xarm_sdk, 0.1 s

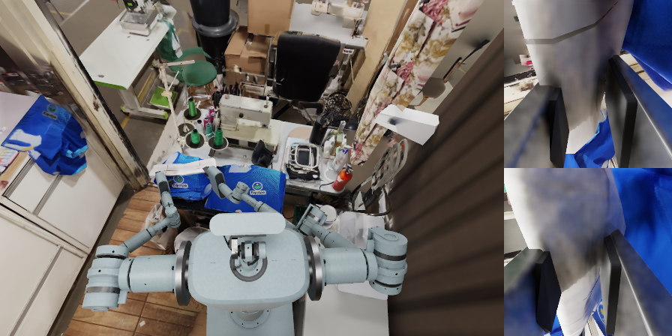R 603 210 137, 75 52 -40, -40 -12 -91, 19. L 587 458 136, 84 39 -38, -42 1 -91, 19. Camera -148 6 1431, 51 -3 -86, -4 -100 1
right.set_servo_cartesian([603.0, 209.6, 137.3, -114.0, 6.7, -58.4])
right.set_gripper_position(181)
left.set_servo_cartesian([586.5, 457.8, 136.1, -112.9, 10.1, -69.1])
left.set_gripper_position(180)

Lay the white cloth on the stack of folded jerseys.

right.set_servo_cartesian([601.7, 209.9, 135.4, -114.0, 6.6, -58.2])
right.set_gripper_position(0)
left.set_servo_cartesian([584.6, 457.0, 134.0, -112.5, 9.8, -69.0])
left.set_gripper_position(0)
